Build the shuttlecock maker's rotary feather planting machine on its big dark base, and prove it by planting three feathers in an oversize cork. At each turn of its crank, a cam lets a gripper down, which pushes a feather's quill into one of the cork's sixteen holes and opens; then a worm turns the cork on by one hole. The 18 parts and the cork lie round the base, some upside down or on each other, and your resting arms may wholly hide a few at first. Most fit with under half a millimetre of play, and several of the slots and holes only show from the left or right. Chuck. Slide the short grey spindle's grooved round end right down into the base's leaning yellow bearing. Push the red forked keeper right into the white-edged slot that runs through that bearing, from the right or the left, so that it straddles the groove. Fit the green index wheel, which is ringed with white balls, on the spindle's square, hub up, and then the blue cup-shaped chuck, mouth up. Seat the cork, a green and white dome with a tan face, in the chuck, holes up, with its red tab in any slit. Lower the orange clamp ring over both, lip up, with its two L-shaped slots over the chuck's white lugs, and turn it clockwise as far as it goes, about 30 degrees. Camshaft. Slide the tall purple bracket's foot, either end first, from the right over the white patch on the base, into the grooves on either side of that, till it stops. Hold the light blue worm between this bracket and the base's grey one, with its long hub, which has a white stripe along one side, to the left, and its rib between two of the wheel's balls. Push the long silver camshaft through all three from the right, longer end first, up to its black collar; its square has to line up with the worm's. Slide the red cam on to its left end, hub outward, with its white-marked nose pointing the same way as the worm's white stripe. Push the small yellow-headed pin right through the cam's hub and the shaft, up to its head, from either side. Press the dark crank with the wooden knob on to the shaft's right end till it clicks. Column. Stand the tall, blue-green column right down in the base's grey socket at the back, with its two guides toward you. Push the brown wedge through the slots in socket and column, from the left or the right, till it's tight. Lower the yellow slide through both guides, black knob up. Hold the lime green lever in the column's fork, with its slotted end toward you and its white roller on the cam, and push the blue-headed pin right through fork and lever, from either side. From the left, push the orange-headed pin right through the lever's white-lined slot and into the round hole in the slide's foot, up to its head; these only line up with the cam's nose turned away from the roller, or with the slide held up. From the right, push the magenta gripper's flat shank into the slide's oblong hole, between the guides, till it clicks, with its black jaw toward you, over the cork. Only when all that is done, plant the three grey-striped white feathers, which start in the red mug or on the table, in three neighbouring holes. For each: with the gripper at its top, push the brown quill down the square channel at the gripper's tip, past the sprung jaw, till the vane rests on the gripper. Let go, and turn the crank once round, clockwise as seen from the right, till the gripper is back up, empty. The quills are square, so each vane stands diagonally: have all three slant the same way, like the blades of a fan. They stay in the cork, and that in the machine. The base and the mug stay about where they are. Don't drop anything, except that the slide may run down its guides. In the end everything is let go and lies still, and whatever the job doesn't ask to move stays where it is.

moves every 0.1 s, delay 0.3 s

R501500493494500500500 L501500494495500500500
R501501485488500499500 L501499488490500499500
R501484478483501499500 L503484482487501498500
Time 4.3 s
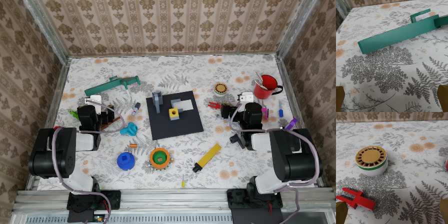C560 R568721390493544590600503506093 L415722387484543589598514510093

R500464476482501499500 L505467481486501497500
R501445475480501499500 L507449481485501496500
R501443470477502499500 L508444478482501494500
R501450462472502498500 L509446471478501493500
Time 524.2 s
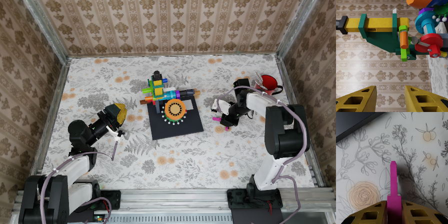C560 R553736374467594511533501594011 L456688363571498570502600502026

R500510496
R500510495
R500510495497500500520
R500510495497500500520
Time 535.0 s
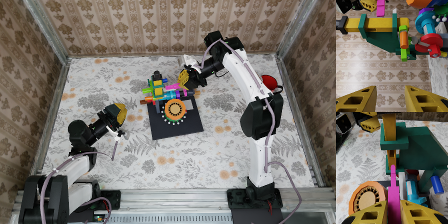C560 R504679382418554483482503598011 L456688363571498570501600502026

R496488498501499507490
R496489498501499506490
R497491497500499505490
R499491497501499504490
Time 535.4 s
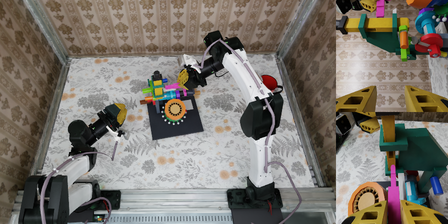C560 R503679383417553483482503598011 L456688363571498570501600502026

R500493497
R501495498
R501497500
hold
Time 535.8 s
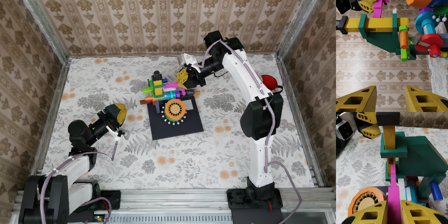C560 R502677382415549482481503598011 L456688363571498570501600502026

hold
hold
hold
hold
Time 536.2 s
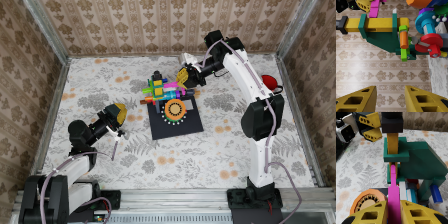C560 R502676382414549482481502598011 L456688363571498570501600502026

hold
R500501501501500499490
R499501501502500498490
R499501501
R498501501
R498501501
R497501500
R496501500
R495501500
R495501499
R495501499
R496501499
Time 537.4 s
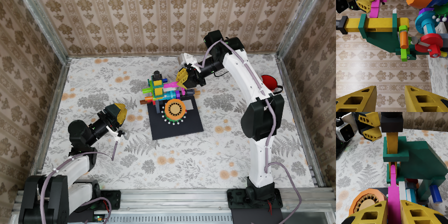C560 R502676382415549483481501598011 L456688363571498570501600502026

R497501499
R498501499
R498501499
hold
